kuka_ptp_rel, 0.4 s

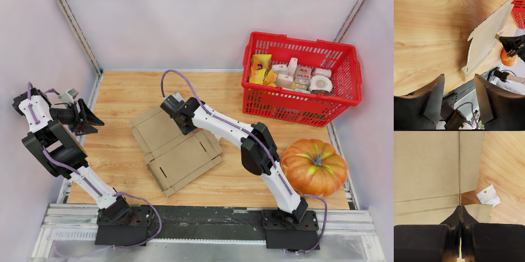R joints 54 133 121 -57 21 16, 338 70 103, 49 6 -87, 51 -83 23, 1. L joints 42 110 95 -83 46 24, 299 421 178, 41 -61 -68, 18 -68 71, 50. Camera -164 17 952, 50 3 -87, 3 -100 -2

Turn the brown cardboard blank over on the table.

R: PTP_REL {A1 -0.84, A2 0.49, A3 -4.63, A4 7.70, A5 -0.19, A6 6.98}
R: GRIP(0.0)
L: GRIP(49.8)
